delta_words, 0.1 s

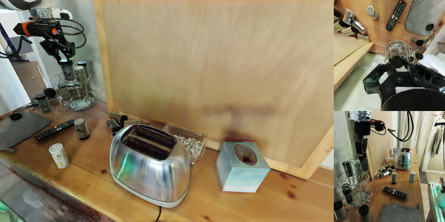R -446 264 729, 2 99 15, -99 0 11, 45. Camera 536, 3 57 82, 100 -5 0

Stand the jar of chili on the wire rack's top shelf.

R down 6 near 2 tipaway 0 close 40
